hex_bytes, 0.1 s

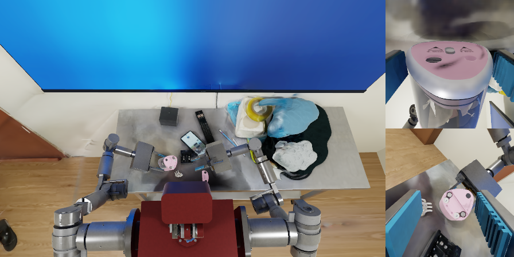R 26 1149 367, -92 33 -20, -37 -62 69, 48. L -150 1276 413, 86 51 -11, 14 -3 99, 72. Camera 1311, 1 90 44, 100 -1 0

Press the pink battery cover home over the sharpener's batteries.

7D66EE89E9BA74F75858F800800800800800800944
